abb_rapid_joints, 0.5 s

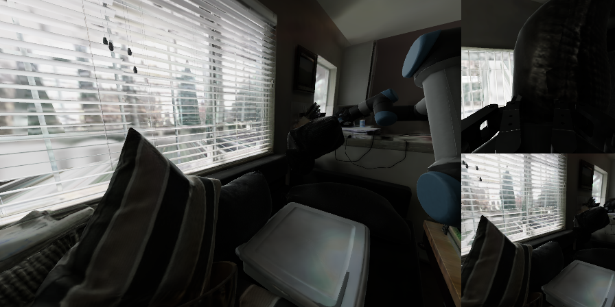R joints -254 -58 83 -160 -42 49, 520 -648 780, 85 -25 -47, -48 5 -88, 29. Camera 305 622 826, 66 -72 -21, -74 -67 -3
MoveAbsJ [-253.8,-57.9,83.1,-160.4,-41.9,48.5], vmax, fine, tool0;
g_MoveTo 29.3;

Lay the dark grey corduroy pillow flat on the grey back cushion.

MoveAbsJ [-256.4,-58.5,87.9,-162.8,-39.5,45.3], vmax, fine, tool0;
g_MoveTo 0.0;
